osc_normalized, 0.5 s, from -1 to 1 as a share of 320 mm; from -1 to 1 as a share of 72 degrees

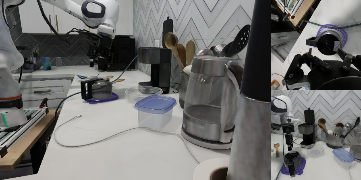R 475 -63 148, -23 -23 -95, 64 69 -32, 87. Camera 564 -936 272, 10 96 -26, 99 -11 1

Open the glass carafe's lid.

[-0.002, 0.001, -0.071, 0.001, 0.004, 0.008, -1.00]
